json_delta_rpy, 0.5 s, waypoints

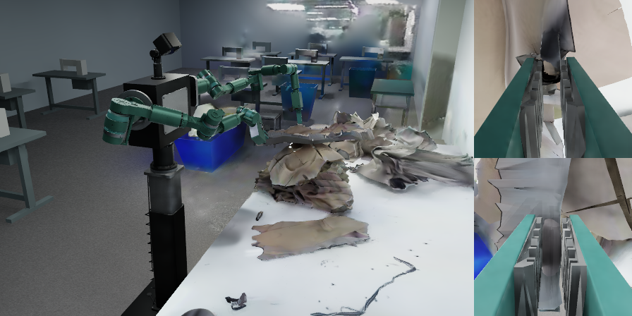R 380 298 386, 17 79 -59, 38 -61 -70, 10. L 493 605 398, 22 -18 -96, -10 98 -20, 10. Camera 949 -1676 1015, -32 88 -34, 94 34 0

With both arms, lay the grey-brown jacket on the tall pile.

{"right": {"position": {"x": -1.1, "y": -5.9, "z": -54.4}, "rotation": {"roll": -1.9, "pitch": -1.4, "yaw": 0.3}, "grip": 0.00}, "left": {"position": {"x": 0.6, "y": 8.7, "z": -39.0}, "rotation": {"roll": 0.5, "pitch": 0.0, "yaw": -1.1}, "grip": 0.00}}
